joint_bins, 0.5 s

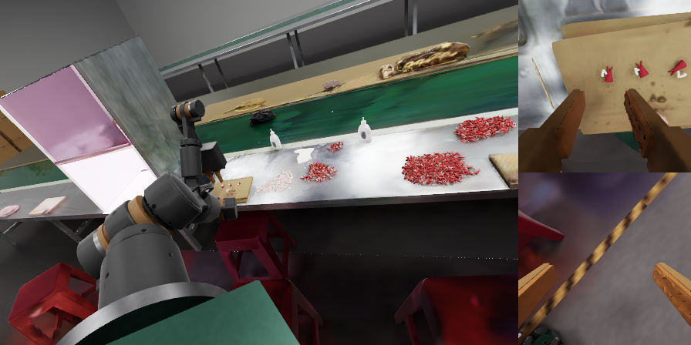R joints 116 -88 73 76 -8 -51 -157, 489 -420 -325, 48 0 -88, -4 -100 -2, 72. L joints -122 -45 37 -98 -25 138 -1, 260 842 57, -1 -1 -100, 71 -71 0, 27. Base. Head 63 49. Camera 207 42 545, 21 80 -56, 82 -46 -34

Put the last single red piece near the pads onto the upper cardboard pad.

128 128 128 128 128 128 128 255 131 152 95 115 123 168 147 255 128 128 128 128 128
